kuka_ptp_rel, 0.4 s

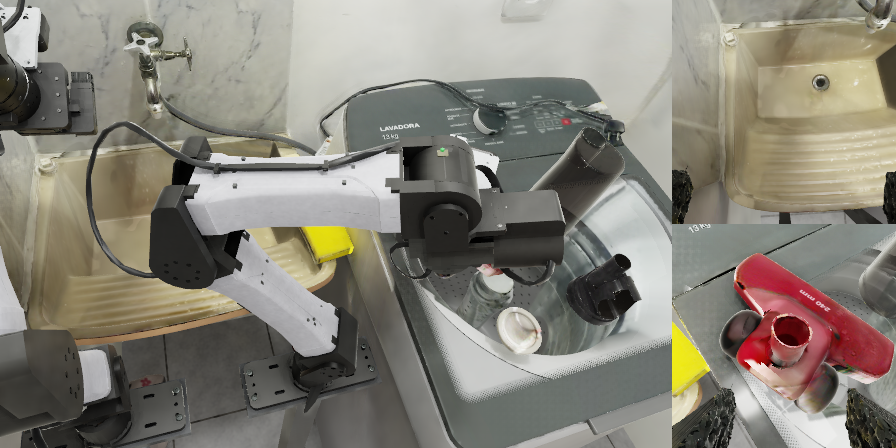R joints -112 49 65 -85 -47 -68, 67 -317 467, 59 -50 -63, -60 -80 7, 57. L joints 3 67 94 -81 5 5, 249 144 528, 58 -5 -82, -8 -100 0, 94. Camera -249 1 921, 57 -29 -77, -29 -95 14

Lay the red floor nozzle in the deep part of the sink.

R: PTP_REL {A1 -3.44, A2 -1.81, A3 -6.46, A4 2.75, A5 -1.68, A6 -0.06}
R: GRIP(56.2)
L: PTP_REL {A1 -0.06, A2 -0.04, A3 -0.36, A4 0.14, A5 0.02, A6 0.01}
